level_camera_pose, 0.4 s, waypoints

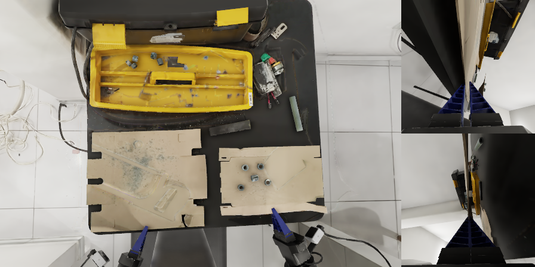R 288 757 -178, -36 1 93, -13 99 -6, 1. L -90 828 -241, 33 29 90, -1 -95 31, 12. Camera 851, 9 99 6, 100 -9 0
R572689206464501593487599494001 L477707190533529590499405531012

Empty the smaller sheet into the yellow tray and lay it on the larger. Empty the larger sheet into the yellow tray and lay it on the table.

R572687206464500593487599495000 L477707190533529590499405531013
